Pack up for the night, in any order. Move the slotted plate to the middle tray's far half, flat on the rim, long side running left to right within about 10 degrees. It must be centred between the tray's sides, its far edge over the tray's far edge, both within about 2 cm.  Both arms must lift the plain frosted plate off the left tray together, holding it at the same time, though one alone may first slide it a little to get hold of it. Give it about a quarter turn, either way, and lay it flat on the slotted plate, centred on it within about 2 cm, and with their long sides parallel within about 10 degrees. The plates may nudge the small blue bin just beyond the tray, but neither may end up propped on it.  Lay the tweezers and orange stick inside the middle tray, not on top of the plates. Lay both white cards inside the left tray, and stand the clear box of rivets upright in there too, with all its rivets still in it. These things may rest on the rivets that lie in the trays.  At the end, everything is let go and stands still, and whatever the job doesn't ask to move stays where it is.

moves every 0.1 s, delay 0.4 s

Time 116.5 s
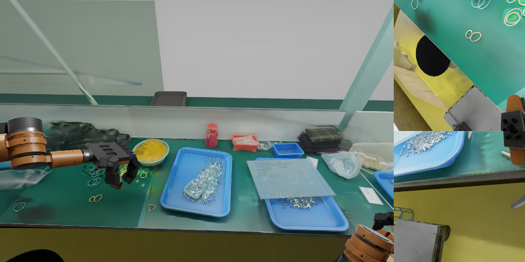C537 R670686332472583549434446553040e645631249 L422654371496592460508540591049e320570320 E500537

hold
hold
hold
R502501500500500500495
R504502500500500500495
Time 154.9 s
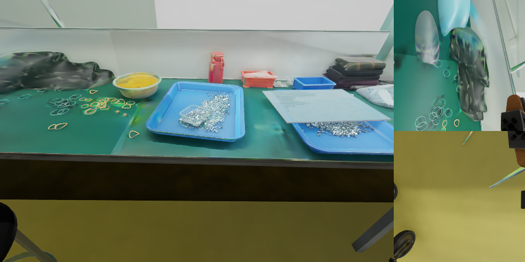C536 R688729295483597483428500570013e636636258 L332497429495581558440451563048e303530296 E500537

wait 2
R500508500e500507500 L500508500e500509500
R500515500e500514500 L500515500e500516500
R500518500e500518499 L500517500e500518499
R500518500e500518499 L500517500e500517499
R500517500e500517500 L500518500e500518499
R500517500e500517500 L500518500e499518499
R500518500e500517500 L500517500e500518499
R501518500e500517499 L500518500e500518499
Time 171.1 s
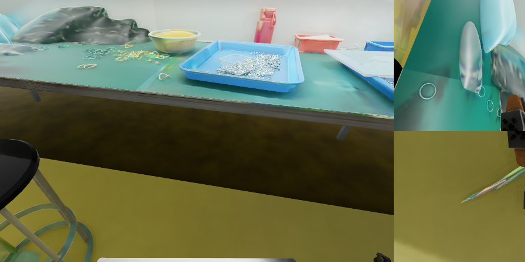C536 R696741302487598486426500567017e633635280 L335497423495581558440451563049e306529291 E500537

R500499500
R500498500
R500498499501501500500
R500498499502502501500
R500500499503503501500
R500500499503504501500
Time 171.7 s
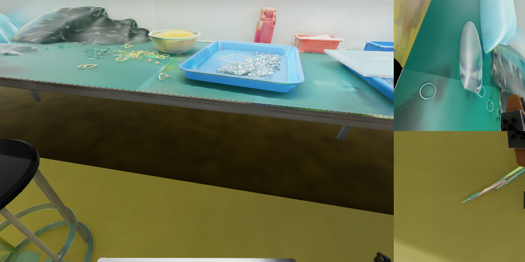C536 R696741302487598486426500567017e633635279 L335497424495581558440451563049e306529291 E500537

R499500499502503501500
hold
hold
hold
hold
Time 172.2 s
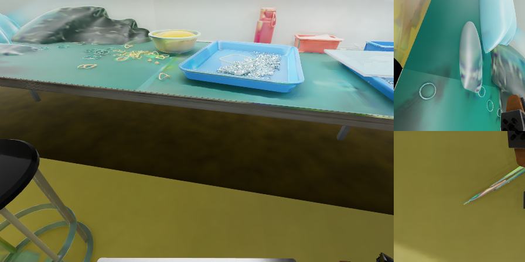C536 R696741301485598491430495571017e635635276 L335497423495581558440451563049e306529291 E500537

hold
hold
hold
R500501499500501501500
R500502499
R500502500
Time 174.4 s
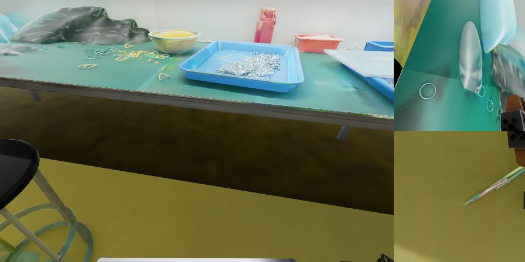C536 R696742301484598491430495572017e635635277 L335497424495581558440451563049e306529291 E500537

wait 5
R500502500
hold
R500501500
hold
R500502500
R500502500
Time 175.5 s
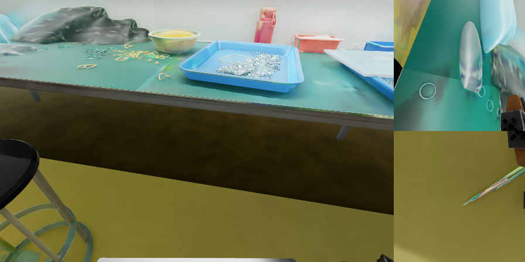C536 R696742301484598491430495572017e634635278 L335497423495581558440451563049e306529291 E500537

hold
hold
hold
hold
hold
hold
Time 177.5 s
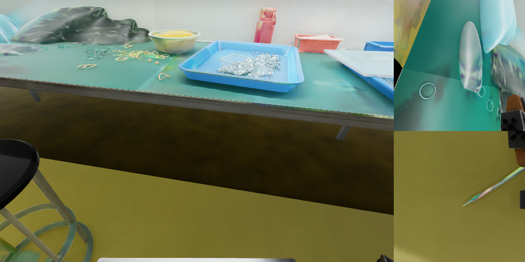C536 R696742301484598492430494571012e634635278 L335497423495581558440451563049e306529291 E500537

R498499499505500497500
R498500498505500497500
R499501499
R500502499
hold
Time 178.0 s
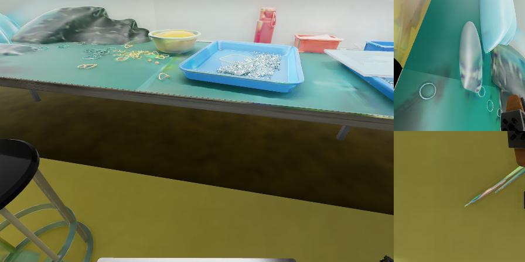C536 R696740301489599502431490571018e635636272 L335497424495581558440451563049e306529291 E500537

hold
hold
hold
hold
hold
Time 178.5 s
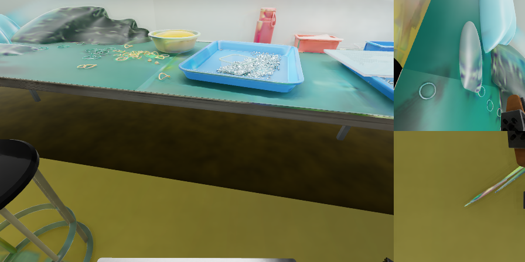C536 R695740300490599506430489571017e634636271 L335497423495581558440451563049e306529291 E500537

R498501496 B504498501
R496501492 B508496501
R495501490 B513494500
R495500490 B516492500
R495500490 B517491500
R496501490 B517490500
R496501490 B517490500
R495501490 B518490500
R495501490 B518490500
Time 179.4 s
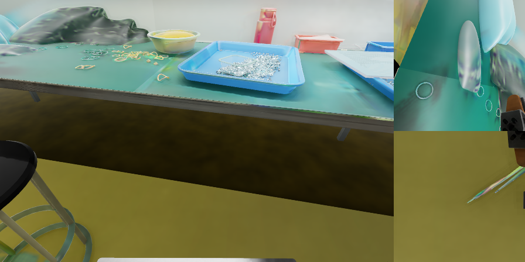C536 R696742295491599506431489572017e637639266 L340499427495581558440451564049e310531294 E500537

R495501490 B518490500
R495500490 B518490500
R495500490 B517490500
R497501494 B513492500
B509494500
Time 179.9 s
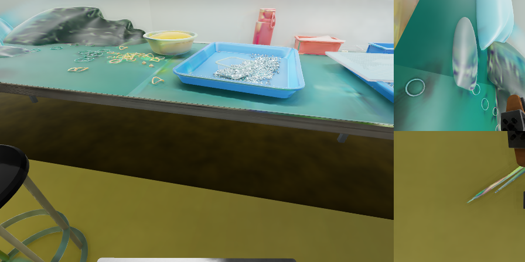C536 R695739291490599506431489572017e637635262 L340496426495581558440451563049e310528294 E500537

B505496500
hold
hold
hold
hold
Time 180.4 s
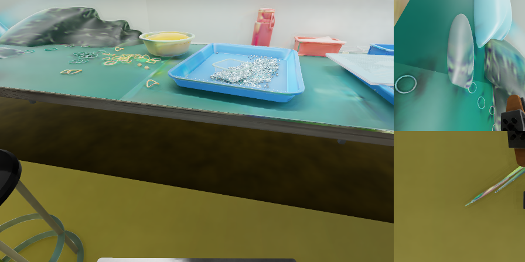C536 R693742284491599506431489572017e636637255 L340498423495581558440451563049e310530290 E500537

R502500501501501499500
R503499502502501498500
R504499502503501497500
R505500502504502496500
R503501502503502497500
R502502502502501498500
R501502501
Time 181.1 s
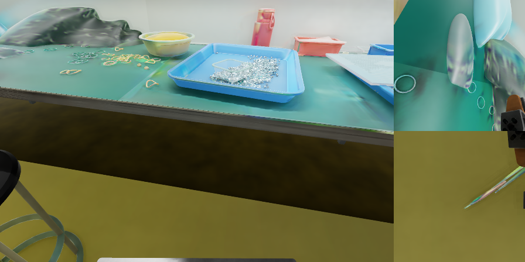C537 R693744290493599508432489572017e634640263 L339501429495581558440451563049e309533297 E500537

R500502500
hold
hold
hold
hold
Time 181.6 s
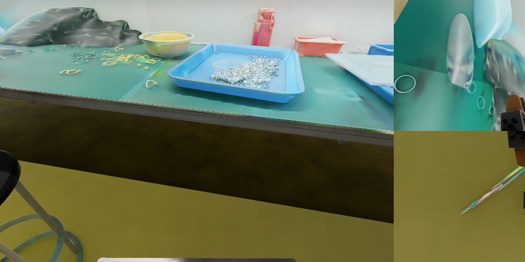C537 R694744291497599513433489573017e632640269 L339501429495581558440451563049e309533297 E500537

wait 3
R500502500
R500502500
R500502500
R500503500
R500503500
hold
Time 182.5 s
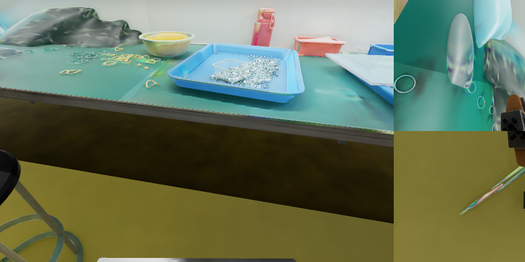C537 R694744291497599513433489573017e632640270 L339501429495581558440451563049e309533297 E500537

hold
hold
hold
hold
hold
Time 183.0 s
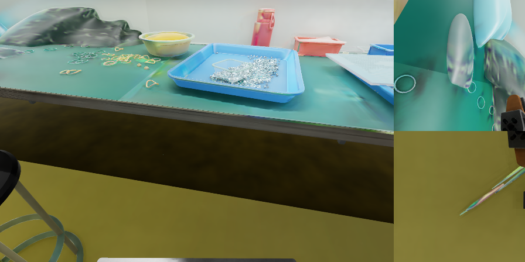C537 R694745291497599513433489573017e631640272 L339501429495581558440451563049e309533297 E500537

hold
R499500499
R498501498
R496502497
R495501497
R495500497
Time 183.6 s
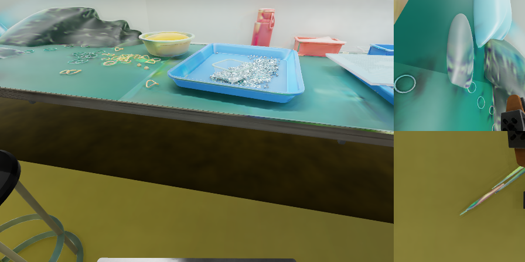C537 R694745291497599513433489573017e631640272 L339501429495581558440451563049e309533297 E500537

R495500496
R496501497
R497501498
hold
hold
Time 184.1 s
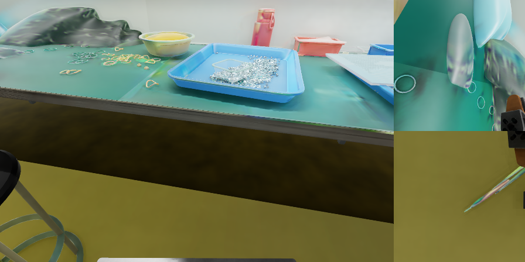C537 R692745290497599513433489573017e630640271 L339501429495581558440451563049e309533297 E500537

hold
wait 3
R500501500500499500495
R500501501500499500495
R500501500
hold
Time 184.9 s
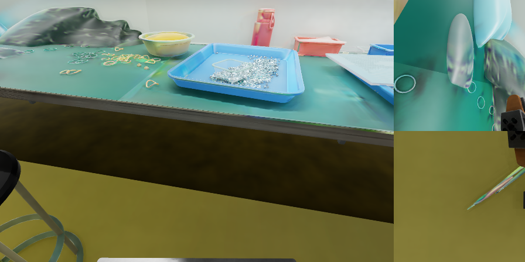C537 R691746289497599513433489573017e630640270 L339501429495581558440451563049e309533297 E500537

hold
hold
hold
hold
R501496499498500502500
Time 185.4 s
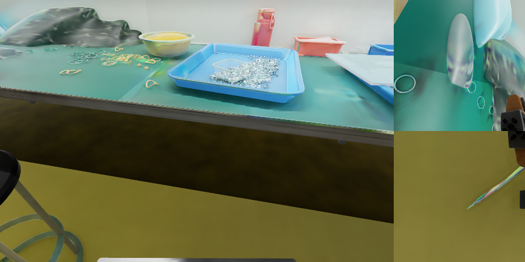C537 R691746289497599513432489573012e630640269 L339501429495581558440451563049e309533297 E500537

R501490497495500503500
R507492483492500505500
R511498472490500508500
R513499469489499508500
R514498468489499508500
R513498470488499509500
R513499471487499509500
R509500480485499512500
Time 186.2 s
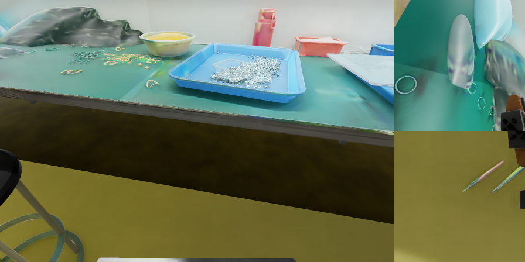C537 R694743280486599497433493574012e638639255 L339501429495581558440451563049e309533297 E500537

R504500488481499515500
R503500497482499516500
R501501502483500517500e519500527
R501500503483500517500e516501535
R503500504483499517500
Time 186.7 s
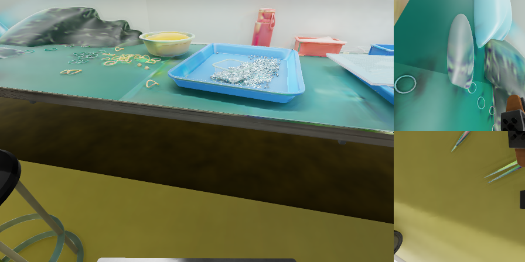C537 R699743264463586464431500573012e648635250 L339501429495581558440451564049e309533297 E500537

R501501504488501513500
R501500504492501508500
R500500501496500504500
R500501502
hold
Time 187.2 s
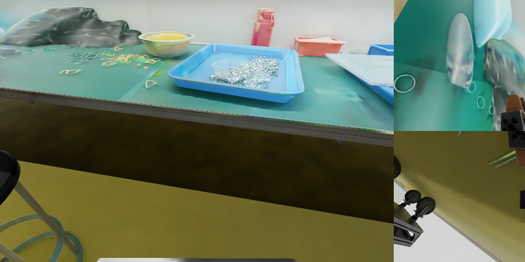C537 R699743265440554441430501572012e655635265 L339501429495581558440451563049e309533297 E500537

hold
hold
hold
R500494500502500498500
R500488500504500496500
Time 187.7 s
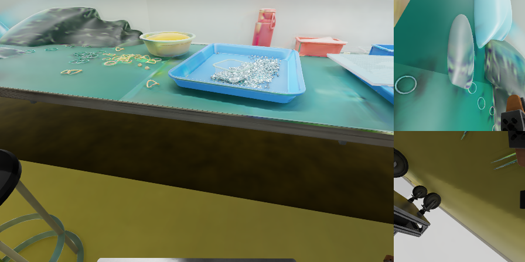C537 R699743265438550439430501572012e655635269 L339501429495581558440451563049e309533297 E500537

R497483500507500493500
R495480503511501491500
R487487507514501488505
R481493512516500484505
R478496513516500485500
R477498513516500485500
R479503513516500485508
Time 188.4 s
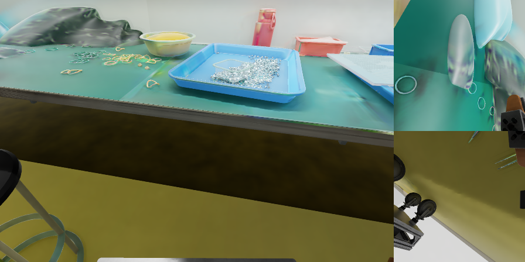C537 R696734268448570452432500573016e654634253 L339501429495581558440451564049e309533297 E500537

R480507512516500485508
R481509512516501485505
R481511511516501485500e474508519
R485509508511500489500e481506520
R490506506506499493500
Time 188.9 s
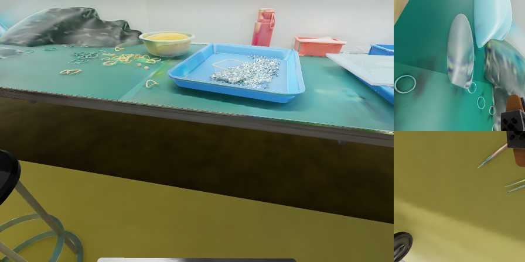C537 R687734276472593477432497573024e643635246 L339501429495581558440451563049e309533297 E500537

R495503503503499497500
R498501500
hold
hold
hold
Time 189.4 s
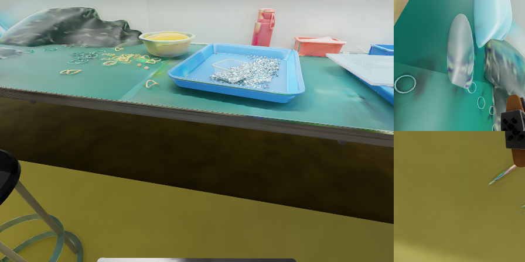C537 R680737281493600500432495573028e632638253 L339501429495581558440451563049e309533297 E500537

R500502500e499502502 Le500502500
R500503500e499503502 L500502500e500503500
R500502500e500503501 L500502500e500503499
Re501503500 Le500502499
Re501503499 Le500501499
Re501503499 Le500501499
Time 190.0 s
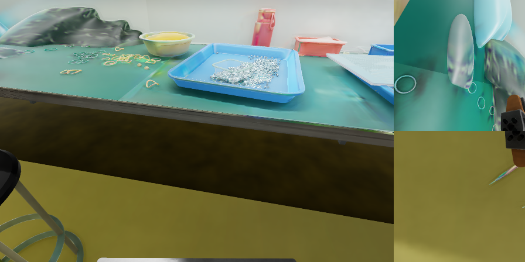C537 R680738281493600500431495573028e632639253 L339501429495581558440451563049e309533297 E500537

Re501503499 Le500501499
Re501503499 Le500501499
hold
hold
hold
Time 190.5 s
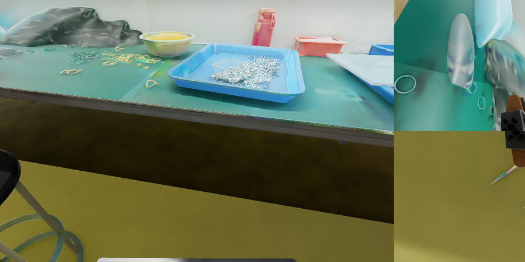C537 R680738281493600500431495573028e631639254 L339501429495581558440451563049e309533297 E500537

hold
R499507500501502500500
R498514499501504501500
R499514499500503501500
R500513500
R499508500
R499503500
R500502500
R500502500
R500502500
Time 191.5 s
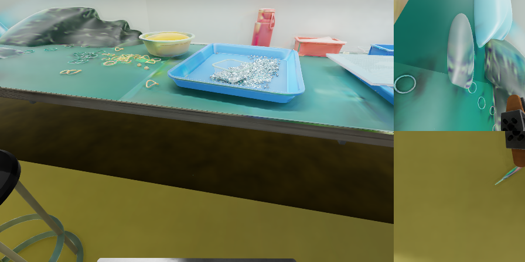C537 R679745280492600501434494575028e628640262 L339501429495581558440451563049e309533297 E500537

hold
hold
hold
hold
hold
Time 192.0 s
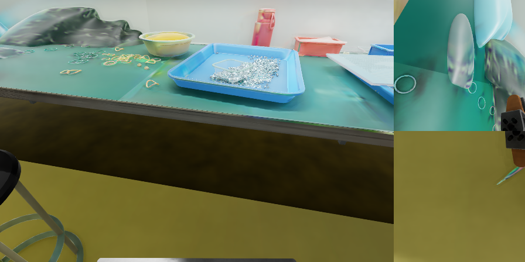C537 R679746280492600501434494575028e627640264 L339501429495581558440451563049e309533297 E500537

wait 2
R500502500
R500503500
R500503500501500500495
R500504500501500500495
R500503500500500500493
R500503501500500500494
R500503500500500500495
R500502500499500500495
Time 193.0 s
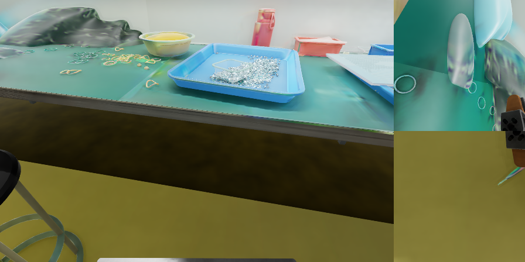C537 R679747280492600502435493575021e626640265 L339501429495581558440451563049e309533297 E500537

hold
R500501500
R500501500500500500493
R500500500500500500504 B500500500
R500500500500500500508
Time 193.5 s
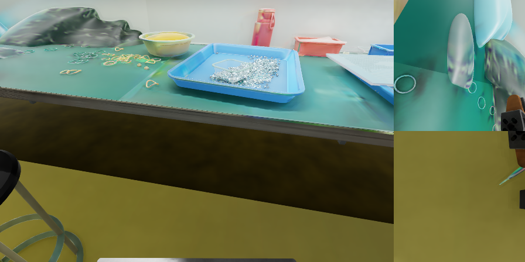C537 R679748280492600501435494575008e624640269 L339501429495581558440451563049e309533297 E500537

R498494499500500501505
R497489499
R500494498e505499488
hold
hold
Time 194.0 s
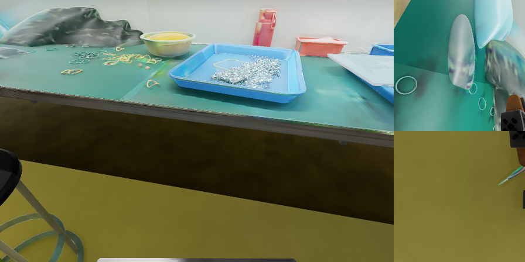C537 R678747281492600501435494575008e624640268 L339501429495581558440451563049e309533297 E500537

hold
hold
hold
R500500500500500499494
R500500500500500499494
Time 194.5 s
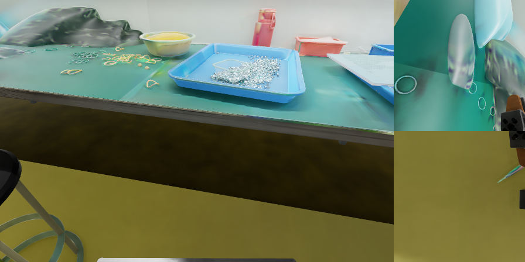C537 R678745280491600502435493575007e627640262 L339501429495581558440451563049e309533297 E500537

hold
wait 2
R500499500
hold
R500496500
R500493500
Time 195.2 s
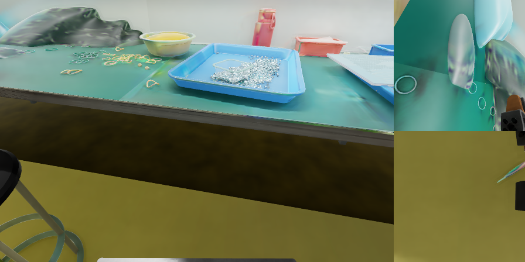C537 R678745280492600502435494575000e627640263 L339501429495581558440451563049e309533297 E500537

R501491500
R500490500
R500494499
hold
hold
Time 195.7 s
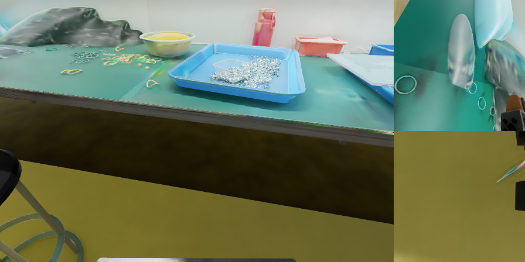C537 R678743280492600501435494575000e628640260 L339501429495581558440451563049e309533297 E500537

hold
R503501505501501504515
R506503509501502507515
R508504510502503507525
R508506511502503507515
R505507506501501504500
